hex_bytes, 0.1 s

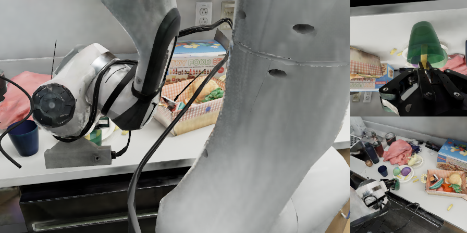R -230 431 708, -11 60 79, -99 0 -13, 12. Camera 727, 0 49 87, 100 0 0

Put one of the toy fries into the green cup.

7FE8058057FD7FF7F6B62
